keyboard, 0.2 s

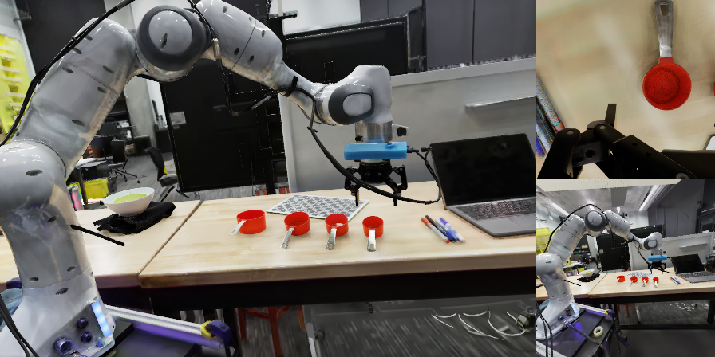R 245 307 832, 0 100 1, -92 -1 38, 89. Camera 386, -3 23 97, 99 12 0

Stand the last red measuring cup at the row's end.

> a2 r24 s4 x1
